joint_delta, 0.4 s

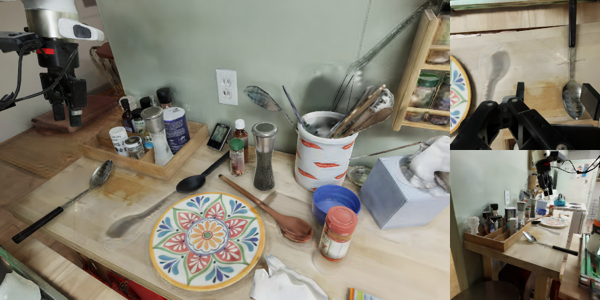R joints 1 -31 5 -145 4 98 7, 297 39 265, -31 -1 -95, 7 100 -3, 65. Camera 35 -540 528, 68 44 -58, 49 -87 -8

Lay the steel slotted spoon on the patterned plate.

R536494535399552599526488
